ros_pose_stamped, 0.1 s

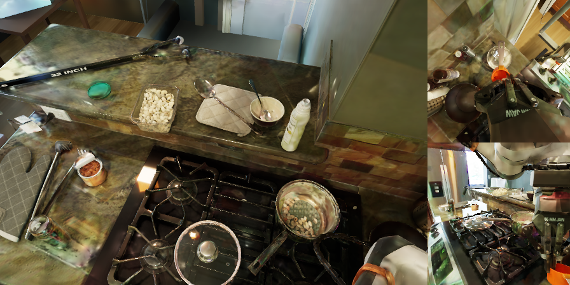R 374 -452 188, -26 -28 -93, -73 68 0, 6. Camera 219 2 896, 57 17 -80, 30 -95 1
pose: {position: {x: 0.3738, y: -0.4520, z: 0.1878}, orientation: {x: 0.392, y: -0.900, z: 0.076, w: 0.176}}
gripper: {position: 0.0057}

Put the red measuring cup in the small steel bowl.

pose: {position: {x: 0.3383, y: -0.5015, z: 0.1455}, orientation: {x: 0.385, y: -0.897, z: 0.087, w: 0.198}}
gripper: {position: 0.0001}
